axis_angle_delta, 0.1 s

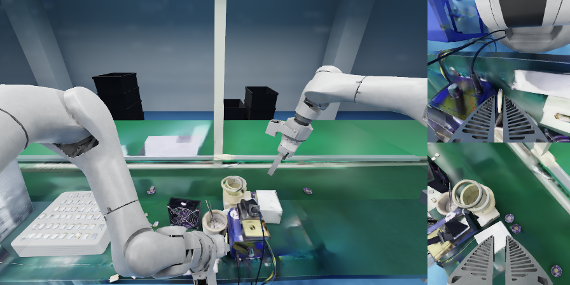R 470 -220 218, 15 22 -96, 82 -57 0, 23. L 253 -11 33, 50 -37 -78, 10 92 -37, 13. Base. Camera -123 27 652, 89 0 -46, 0 -100 0

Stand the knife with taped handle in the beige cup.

right rotation: 0.67 -0.64 0.38 0.1
left position: 0.1 0.0 -0.4; rotation: 0.14 0.62 0.77 0.3; gripper: 1.3
base: 0.0 0.0 0.0
